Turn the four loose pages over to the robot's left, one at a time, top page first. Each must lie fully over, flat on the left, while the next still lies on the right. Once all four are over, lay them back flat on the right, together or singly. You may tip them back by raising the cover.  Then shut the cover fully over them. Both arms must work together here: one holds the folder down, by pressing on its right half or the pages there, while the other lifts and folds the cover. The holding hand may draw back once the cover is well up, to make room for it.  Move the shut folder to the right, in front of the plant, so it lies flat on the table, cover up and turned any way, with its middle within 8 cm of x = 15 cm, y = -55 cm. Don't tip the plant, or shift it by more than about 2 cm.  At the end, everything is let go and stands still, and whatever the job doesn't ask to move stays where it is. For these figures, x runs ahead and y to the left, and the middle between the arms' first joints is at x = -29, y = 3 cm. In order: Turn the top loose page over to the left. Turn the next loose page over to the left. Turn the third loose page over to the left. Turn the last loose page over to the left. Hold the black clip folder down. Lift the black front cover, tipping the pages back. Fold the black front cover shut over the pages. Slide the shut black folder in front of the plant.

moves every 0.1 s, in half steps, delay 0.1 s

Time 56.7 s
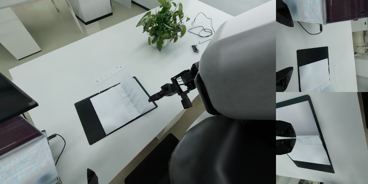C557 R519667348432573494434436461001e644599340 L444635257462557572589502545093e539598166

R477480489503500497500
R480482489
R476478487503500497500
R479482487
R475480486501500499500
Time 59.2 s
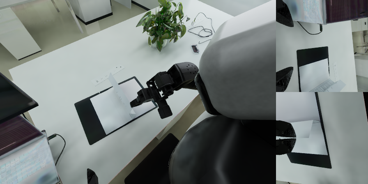C557 R493656332447585503424454455001e609618339 L444635257462557572589502545093e539598166

R475498486501500499514
R476502487501500499507
R476500487501500499511
R476498487500500500506
R475498486500500500512
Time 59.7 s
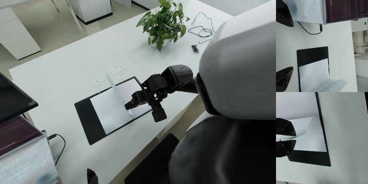C557 R487655329447585504423455454010e603620338 L444635257462557572589502545093e539598166

R479500487500500500509
R486500491500498500506
R486498494
R483496491
R483496489
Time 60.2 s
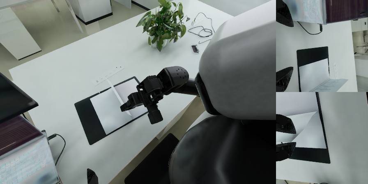C557 R483655326447585503424454454020e597621336 L444635257462557572589502545093e539598166

R487496493
R487496493
R486494494
R489496494
R487492496
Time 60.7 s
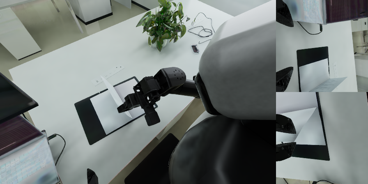C557 R480653325447585503424454454020e594621336 L444635257462557572589502545093e539598166

R486488494
R484478493
R487474493e482488516
R492484494e490488518
R497494500
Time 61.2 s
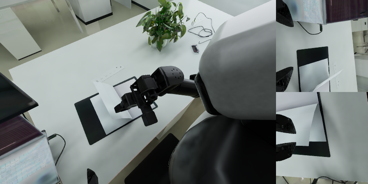C557 R477650323447585503424454454020e590621336 L444635257462557572589502545093e539598166

hold
hold
hold
hold
hold
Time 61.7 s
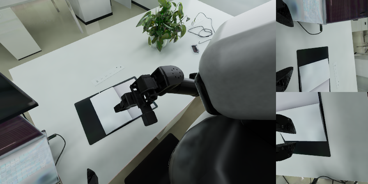C557 R477649323447585503424455454020e590620338 L444635257462557572589502545093e539598166

hold
hold
hold
hold
hold
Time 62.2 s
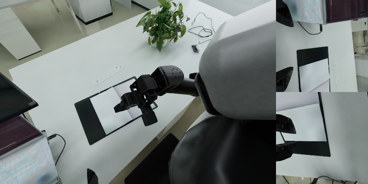C557 R477649323447585503424455454020e591620338 L444635257462557572589502545093e539598166

R503506503e504502499
R507520510497502500500e517502500
R518544521492504500500e535502501
R531566534489506500500e554502503
R544582544486508500500e568498503
R558592550486508500500e579494503
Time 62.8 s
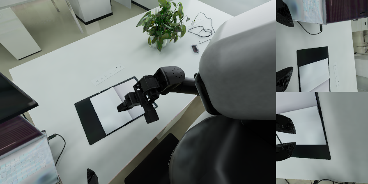C557 R481660329445584498424449460020e600619338 L444635257462557572589502545093e539598166

R572598555484508501500e588488503
R586598558484510501500e592482502
R599594562484512501500e593474503
R607586562483512503500e591466503
R613574562486512503500e586460504
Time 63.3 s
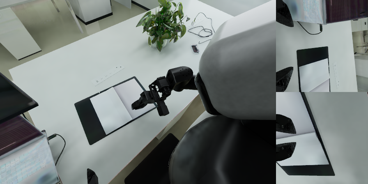C557 R501681343441580490424440474020e621614340 L444635257462557572589502545093e539598166

R614560561489512503500e579456503
R609546555490510504500e569454504
R600534553492508506500e559454506
R588522545493508504500e548456506
R573514537494508503500e538462504
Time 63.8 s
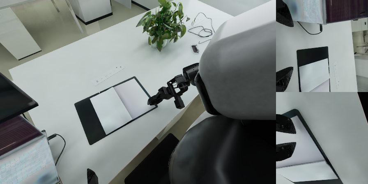C557 R525691356435575489426434485020e637604341 L444635257462557572589502545093e539598166

R557506526e528472503
R535506516e516482501
R514502506e506492500
R504502499
R503502497
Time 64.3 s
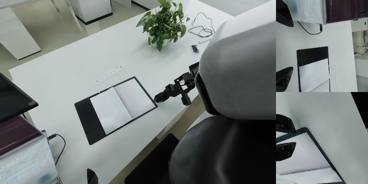C557 R532691360434575489427433487020e642599342 L444635257462557572589502545093e538598166

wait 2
L500524520500500497490
L498546538499498493490
L501556552499500490492e438520491
L501534538e449502483
L503540534499502493490
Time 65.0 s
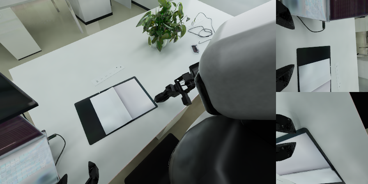C557 R532691360434575489427433487021e642599342 L444644264464560572589499546083e531602167

L500550540497498492491
L500552548500498492492
L498552549500500492487e448528515
L497558548499500490489e445530518
L498550541497500492492
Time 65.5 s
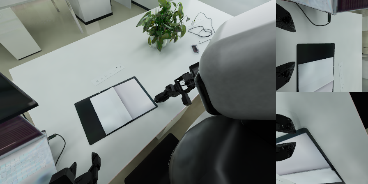C557 R532691360434575489427433487021e642599342 L443657274467564570588493548067e520609170

L497548542497498492487
L493552547499498490490
L494540537499500493492
L493540533499500493487
L489548537499498490490
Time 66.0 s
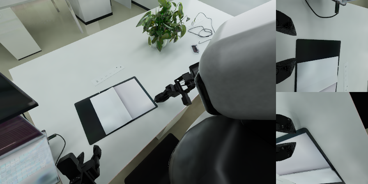C557 R532691360434575489427433487021e642599342 L442668283471567568586487549053e512617178

L486552537497498489486
L484548535499498490490
L483544531499498496494
L483542525
L484538524e475506517
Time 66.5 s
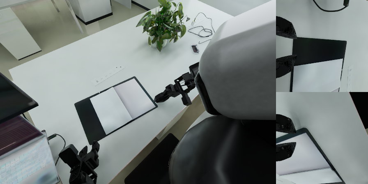C557 R532691360434575489427433487021e642599342 L438679291474570567585483551039e506622186

L484536518e475504514
L489522511
L490518507
L487516510
L487518507
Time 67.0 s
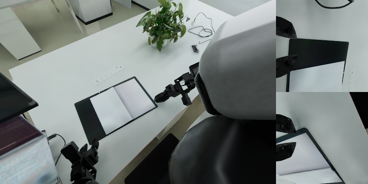C557 R532691360434575489427433487021e642599342 L435686294474570567584483551039e502623189

L492512506
L492510503
L492508503
L490508501
L492506500
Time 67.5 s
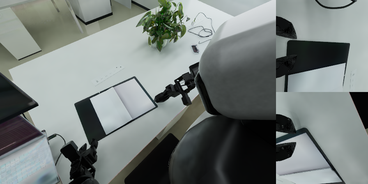C557 R532691360434575489427433487021e642599342 L433689295474570567584483551039e501623191

L492506500
L493506501
L496504501
hold
hold
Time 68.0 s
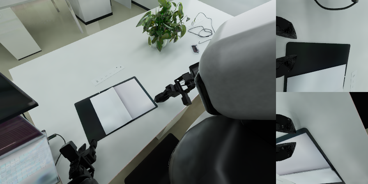C557 R532691360434575489427433487021e642599342 L432690295474570567584483551039e500624191

hold
R500504500500500503491 L499506501
R499506499500500503491 L500512503
R499510499500500500493 L500516503
R497508497 L501514501
R497506500500500500493 L501512501500498497500
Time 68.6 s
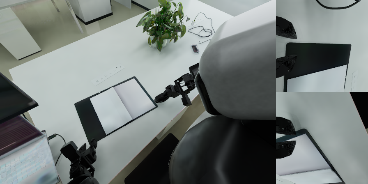C557 R532693360434574489427433487012e642600342 L431692296474570567585483551039e499624192

R497504500500500500493 L501510501
R497506500 L503510503
R497506500 L503510503
R497504500500500500496 L503510503
R497504500 L501508501
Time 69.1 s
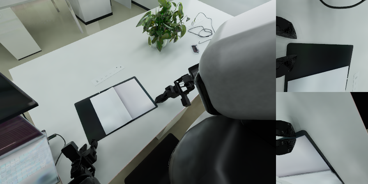C557 R532695360434574489427433487000e641601341 L431694296474570566584483551039e499624193

R499504499 L501508501
R499504499 L501506501
R497504500 L503506503
R497506500 L503508503
R497504500 L504508501
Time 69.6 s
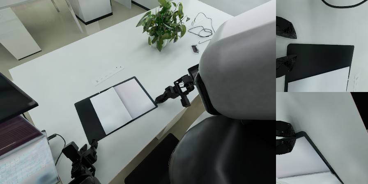C557 R532696360434574489427433487000e640601341 L431696296474570567584483551039e499624193

R499504499 L503508500
R499504501 L504508499
R499506501 L504508499
R499506501 L506508497
R500506500 L506508497
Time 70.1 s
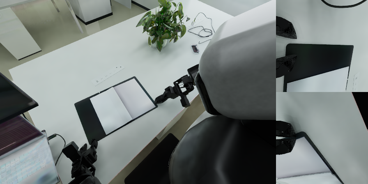C557 R532696360433574489427432487000e640602341 L431696296474569567584483551039e499624193

R501506499 L506508497
R501506499 L506508497
R501506499 L506508497
R501506499 L506508497
R503506497 L506508497
R503506497 L506508497
R501506499 L506508497
R501506499 L506508497
R503506497 L506508497
R503506497 L506508497
R503506497 L506508497
R503506497 L506508497
R503506497 L508506497
R503506497 L513506499
R503506497 L517506500499502499500
R503506497 L521506501
R503506497 L521506504
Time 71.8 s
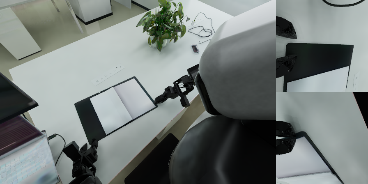C557 R532696360433574489427432487000e640602341 L432696297474569567584483551039e500624193

R503506497 L523506506
R503506497 L520504506
R503506497 L517504503
R503506497 L517498503
R503506497 L516492501
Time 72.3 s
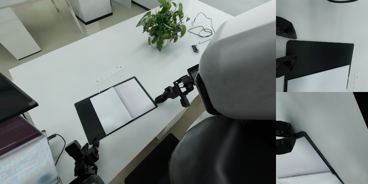C557 R532696360433574489427432487000e640602341 L433696297473570566584484551039e501625193

R503506497 L516484504
R503506497 L513476507
R503506497 L513466510
R503506497 L514460511504502496500
R503506497 L516454513506502494500
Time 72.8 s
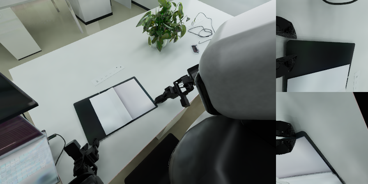C557 R532696360433574489427432487000e640602341 L434691296473571565584484552040e501624193

R503506497 L517450514506502494500
R503506497 L520444517507502493500
R503506497 L524440518507502493500
R503506497 L528438523509502492500
R503506497 L531438526510504490500
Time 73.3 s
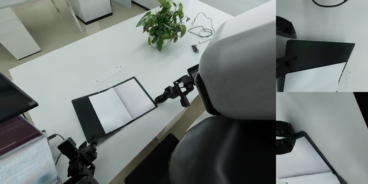C557 R532696360433574489427432487000e640602341 L436679297476570567583479552040e501625193

R503506497 L535438527510504487500e497504508
R503506497 L540438528513504484500
R503506497 L532460524510504490500
R503506497 L525482520506504494500
R503506497 L520494514504504496500
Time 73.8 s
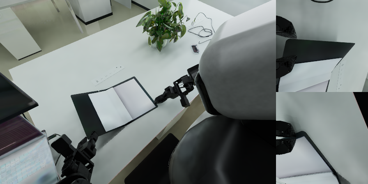C557 R532696360433574489427432487000e640602341 L439669300480569570581472551041e501625195

R503506497 L517494511504504496500
R503506497 L517496509
R503506497 L516498507
R503506497 L516498507
R503506497 L516498507
R503506497 L516498507
R503506497 L516498507
R503506497 L516498507
R503506497 L516498507
R503506497 L516498507
R503506497 L516498507
R503506497 L516498507
R503506497 L534478514504508493500
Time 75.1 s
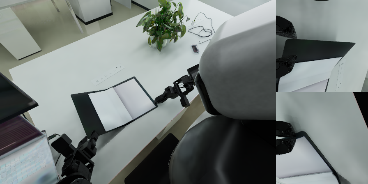C557 R532696360433574489427432487000e640602341 L439669300481568571581471550040e500626196

R503506497 L552458519506514492500
R503506497 L551446526506516497500
R503506497 L532442527501512504500
R503506497 L531442534500512506506e469500517
R503506497 L531440540503512506506e463498520
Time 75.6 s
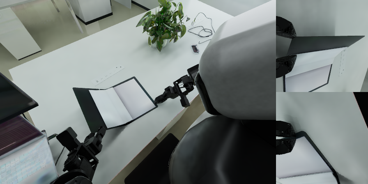C557 R532696360433574489427432487000e640602341 L453658307493567574586466539040e498627200

R503506497 L528450531501512507508
R503506497 L532450535501512507506
R503506497 L535450541501506507500
R503506497 L535452544503500508500
R503506497 L537462543501496507500
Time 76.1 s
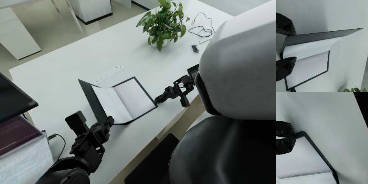C557 R532696360433574489427432487000e640602341 L463648315495568574590471533049e494628209

R503506497 L544462544500496506500e500506542
R503506497 L545466545501496504500e500504537
R503506497 L547472544500496506500
R503506497 L554482540501500507500
R503506497 L558486541503506508500e492498506
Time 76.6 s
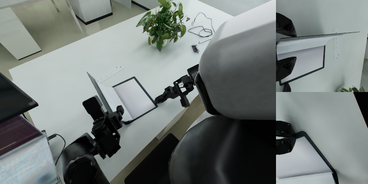C557 R532696360433574489427432487000e640602341 L475641325490568573590476536049e494629217

R503506497 L559494534503512514500e472492486
R503506497 L559504526500520520500
R503506497 L565504526501524518500
R503506497 L561502530503524520500e459488498
R503506497 L554506528503520520500e452484500
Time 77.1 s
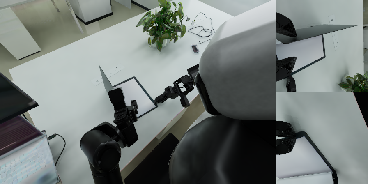C557 R532696360433574489427432487000e640602341 L491642334493565576597487520049e490628218

R503506497 L541510524501514518500
R503506497 L535508521501512513500
R503506497 L518502513501506507500e470490507
R503506497 L510504510501504507500e469488506
R503506497 L506508511500504508500
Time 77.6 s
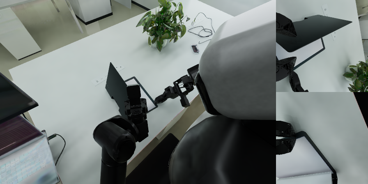C557 R532696360433574489427432487000e640602341 L499644338493564577599497511049e484626220

R503506497 L510508513500504508500
R503506497 L506504511501502507500
R503506497 L507500510501502504500e483492508
R503506497 L504500507501502504500e480492508
R503506497 L499502507
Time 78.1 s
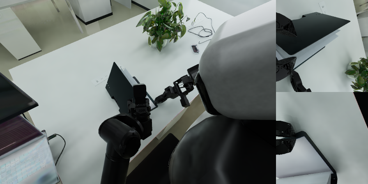C557 R532696360433574489427432487000e640602341 L502646340493563577600501508049e481625222

R503506497 L499502507500500506500
R503506497 L500500508500502506500
R503504497 L499498507
R503506497 L496496504
R503506497 L494496503e489494500
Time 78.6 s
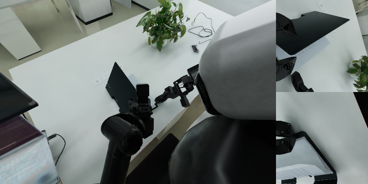C557 R532696360433574489427432487000e640602341 L504647341493564577600504506049e480625223

R503506497 L492496503e489494500
R503506497 L490498501
R503506497 L490496501
R503504497 L493496501
R503506497 L496498501
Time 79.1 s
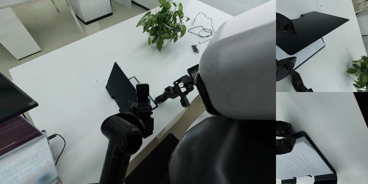C557 R532696360433574489427432487000e640602341 L503647341493563577600504506049e479624223

R503506497
R503506497
R503506497
R503506497
R503506497
R503506497
R507496499499500499514
R511488500499500499507
R514482503500500500507
